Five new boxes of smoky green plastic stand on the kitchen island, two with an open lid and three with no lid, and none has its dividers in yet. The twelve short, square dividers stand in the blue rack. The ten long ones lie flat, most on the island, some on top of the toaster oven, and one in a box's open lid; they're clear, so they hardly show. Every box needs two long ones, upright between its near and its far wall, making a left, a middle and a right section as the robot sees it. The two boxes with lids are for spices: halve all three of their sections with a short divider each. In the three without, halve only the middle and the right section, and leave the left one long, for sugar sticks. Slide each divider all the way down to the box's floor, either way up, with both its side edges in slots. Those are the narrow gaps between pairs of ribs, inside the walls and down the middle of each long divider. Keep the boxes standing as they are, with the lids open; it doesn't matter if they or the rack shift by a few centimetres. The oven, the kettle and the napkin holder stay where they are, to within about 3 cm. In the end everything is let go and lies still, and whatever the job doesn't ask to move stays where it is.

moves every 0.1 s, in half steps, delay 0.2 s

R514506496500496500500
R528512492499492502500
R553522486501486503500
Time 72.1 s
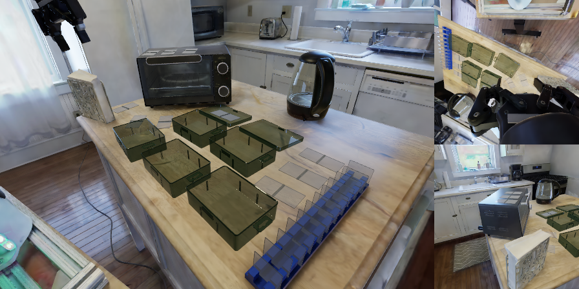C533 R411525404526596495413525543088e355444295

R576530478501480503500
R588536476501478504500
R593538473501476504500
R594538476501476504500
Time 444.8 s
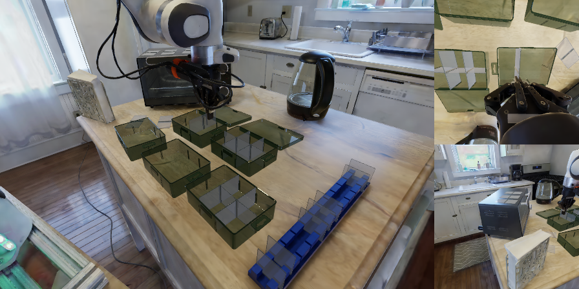C533 R491581416499600506433495574002e421451343

hold
hold
hold
R498504499
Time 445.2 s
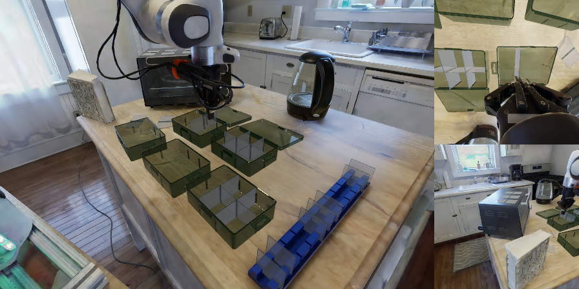C533 R491581417500600506433495574002e421451343

R498508499
R498512499
R499516497
R499518497
R499520497
R496518499
R496516499
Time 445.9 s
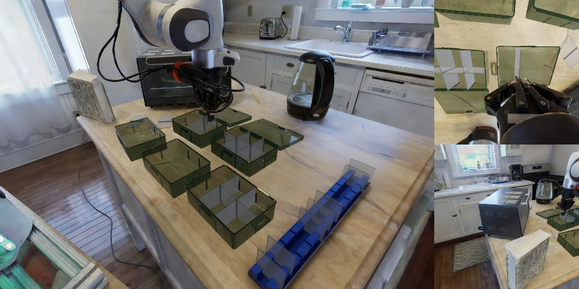C533 R491584416500600506433495574002e422452343

R496512499
R496508499
R499504497498502499520
R499502497498502499520
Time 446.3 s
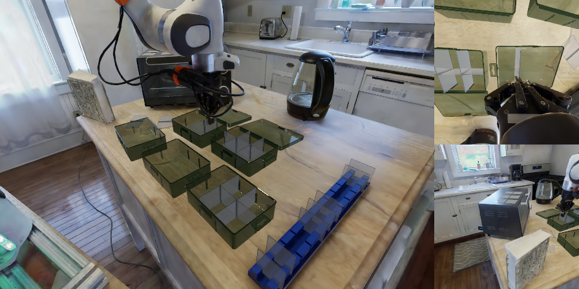C533 R491586417500600506433495574002e423453344

R498500499500502500517
R498498499500502500509
hold
hold
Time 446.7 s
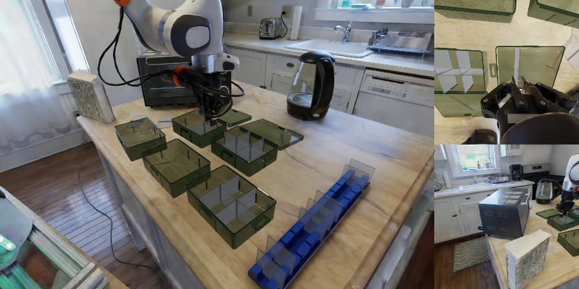C533 R491586417500600506433496574022e423453344

hold
hold
hold
hold
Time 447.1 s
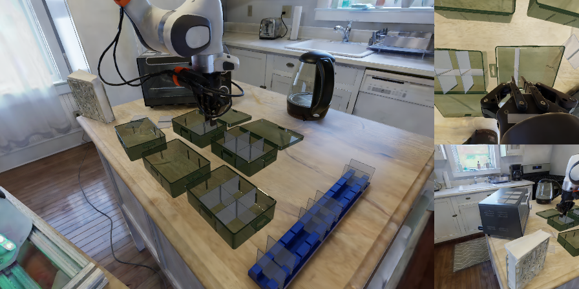C533 R491586417500600506433496574022e422453344

hold
R498488499
R498476499
R497444503500498500500
R495414509
R487386527500492500500
R480368544500488500500
R472364560502482501507
R468366572501478503507
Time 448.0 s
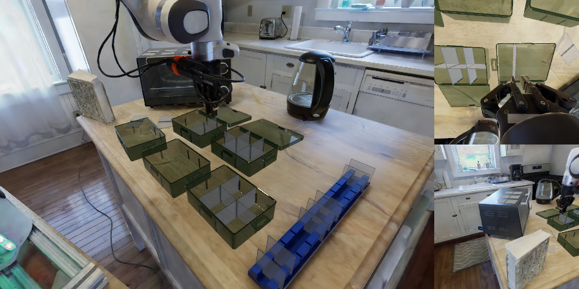C533 R492574420503600506432498574022e418450343

R469370578501474503507
R470374581503474503500
R473378584503474503506
R472382586503472505500
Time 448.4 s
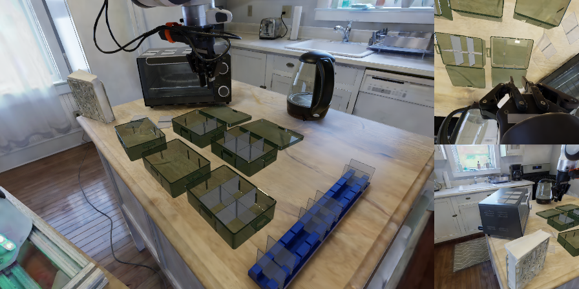C533 R488554431506600507426500567031e411446344

R471392596503470505507
R471402604503468505500
R474428607504468506508
R478454606504468506505
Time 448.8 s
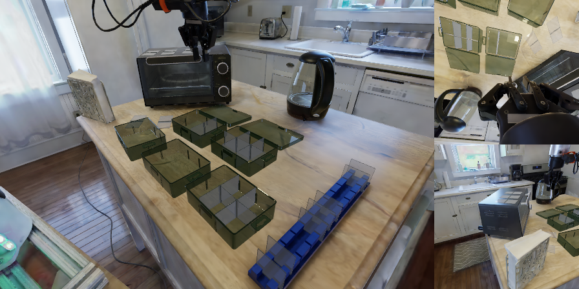C533 R484537444507599509418501558040e409446346

R487476599503470505500
R492492598501470503505
R491500600501470503505
R490504602501470503500
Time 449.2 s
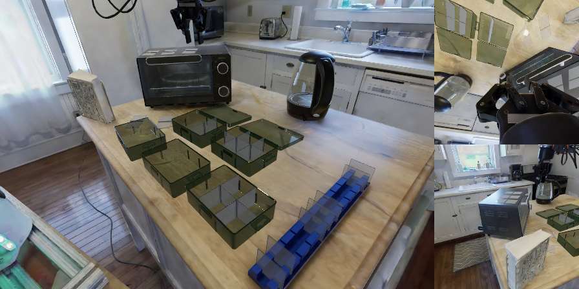C533 R480530459507599512412500547046e411449351

R488506603501470503506
R490506604503470503506
R490506602503470503500
R490508602503470503505
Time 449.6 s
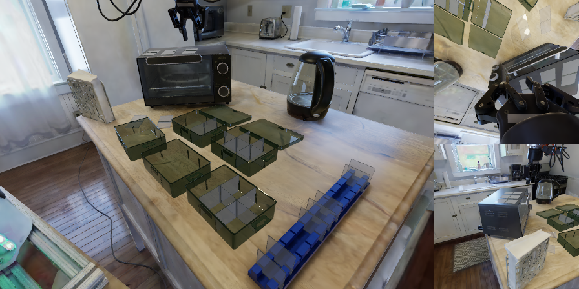C533 R477531473507599515407501536056e415455359

R492508598503470503505
R493508592501472504500
R497506575501478504500
R503504564501480504505
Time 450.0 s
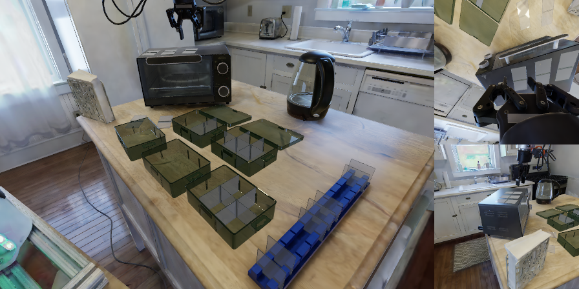C533 R473532487506598517403502524061e418462367

R504504552501482503505
R507502544501484503500
R505502535501486503500
R505502529501488504500
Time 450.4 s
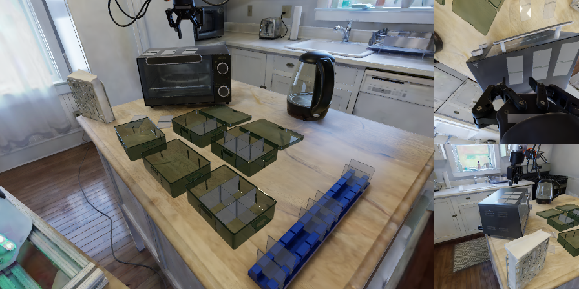C533 R472532496505598519402502518066e419469374

R505504525499488504500
R505504523499488502500
R505504523499488502500
R506504521499490502500
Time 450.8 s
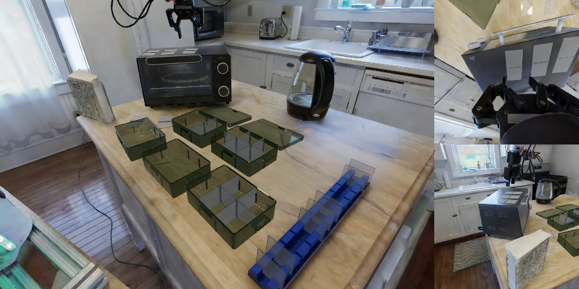C533 R471532500504598520401501514066e420474377

R508504515499490502500
R508502507499492502500
R510502501497494501500
R509502497497494501500
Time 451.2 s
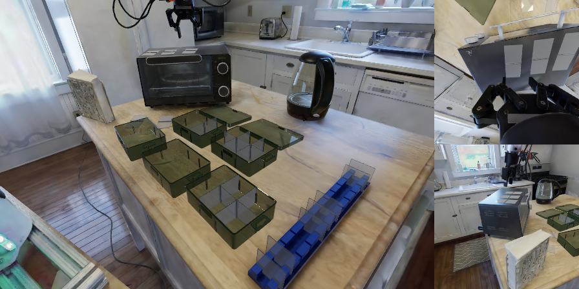C533 R471533503504598521401501512066e419477380

R509502497497494501500
R509502497497494501500
R509502499
R506502502
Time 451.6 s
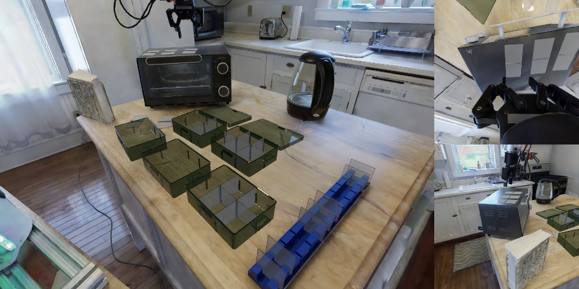C533 R471533502503598520401501511066e420478381

hold
hold
hold
hold
